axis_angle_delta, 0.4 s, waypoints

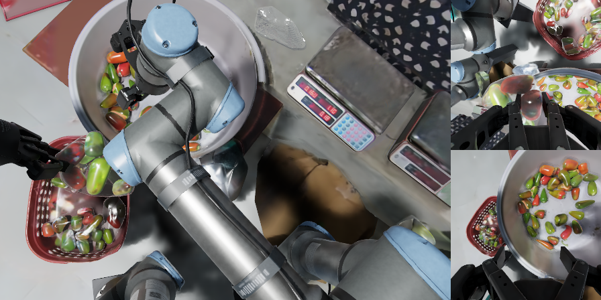R 513 21 577, 7 25 -97, 47 -86 -19, 88. L 374 196 645, -16 -41 -90, 77 52 -37, 36. Camera 240 -53 1290, 16 -12 -98, -16 -98 9

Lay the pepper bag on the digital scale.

right position: -12.1 7.8 12.0; rotation: 0.46 -0.31 0.83 33.0; gripper: 8.7
left position: 0.0 0.0 0.0; rotation: 0.37 0.80 -0.47 0.1; gripper: 0.0
